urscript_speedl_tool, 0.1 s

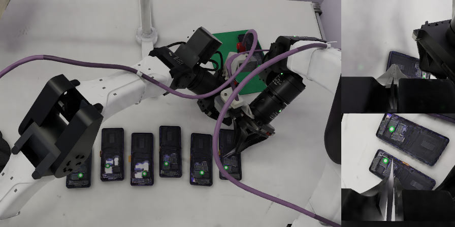R 228 671 253, -56 66 -50, -40 31 86, 8. L 215 674 324, 84 49 -23, 11 -57 -81, 0. Camera 722, 10 89 44, 99 -11 0

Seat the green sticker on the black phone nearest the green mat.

speedl(in_tool([0.000, 0.000, 0.000, 0.00, 0.00, 0.00]), a=5) # right
rq_move(255) # right
speedl(in_tool([0.000, 0.005, 0.004, 0.00, 0.00, 0.00]), a=5) # left
rq_move(255) # left
